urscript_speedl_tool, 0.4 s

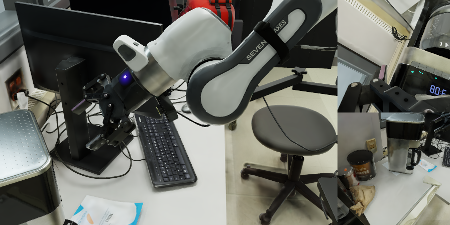R -175 407 589, -76 64 -11, 43 37 -82, 87. Camera 711, 0 53 85, 100 0 0

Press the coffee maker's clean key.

speedl(in_tool([0.001, -0.001, -0.001, 0.00, 0.00, 0.00]), a=5)
rq_move(0)
